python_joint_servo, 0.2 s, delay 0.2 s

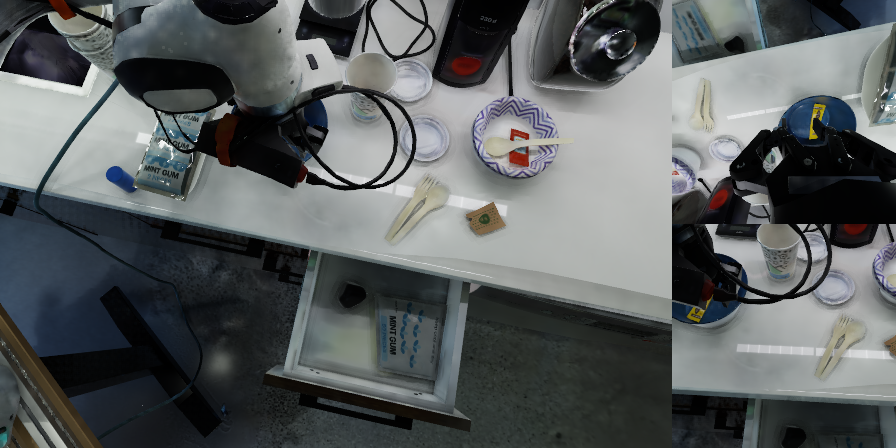R joints 45 67 -81 -83 68 98 -61, 708 -59 104, 5 1 -100, -44 90 -1, 47. Camera 575 -324 732, 16 18 -97, 74 -67 0
arm.servo_j([0.781, 1.172, -1.408, -1.454, 1.184, 1.711, -1.057])
arm.gripper.move(0.047)

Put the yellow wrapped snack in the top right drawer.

arm.servo_j([0.787, 1.204, -1.392, -1.297, 1.159, 1.638, -0.895])
arm.gripper.move(0.042)
